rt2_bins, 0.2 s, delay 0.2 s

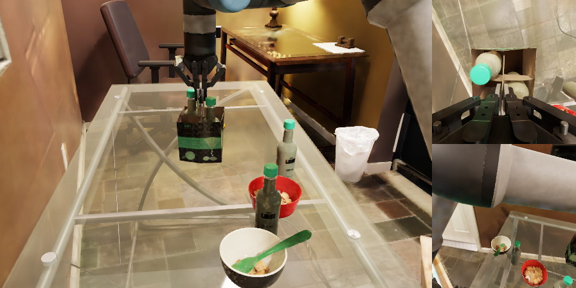R 647 -356 201, 0 0 -100, -95 -30 0, 3. Camera 295 433 497, 33 -83 -45, -93 -37 0

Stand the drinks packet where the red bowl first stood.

0 136 165 129 128 128 128 254
